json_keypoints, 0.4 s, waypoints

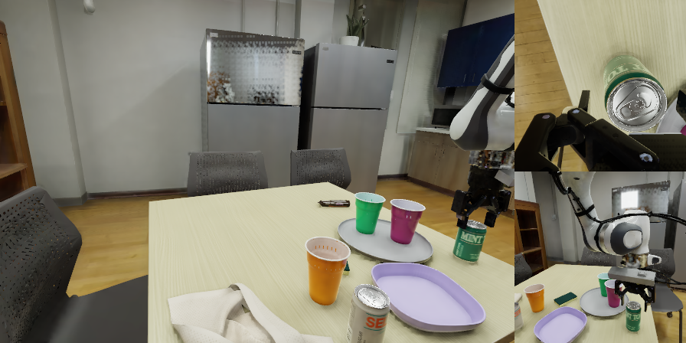R 423 -349 99, -2 -1 -100, 25 97 -1, 82. Camera 94 444 403, 88 -39 -26, -40 -92 3
{"arm": {"points": [425.4, -347.7, 218.6, 410.4, -398.2, 99.3, 436.4, -299.3, 97.9]}}

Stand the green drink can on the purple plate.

{"arm": {"points": [427.4, -347.8, 198.4, 414.2, -396.7, 78.3, 440.2, -298.5, 78.4]}}
